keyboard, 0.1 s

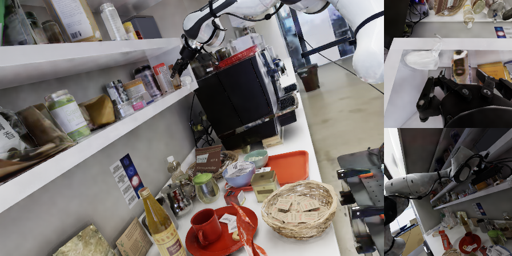R -92 2 1269, -76 59 26, -33 0 -95, 88. Camera 551, -8 20 98, 93 37 0

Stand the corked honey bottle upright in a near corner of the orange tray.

> r1 x40
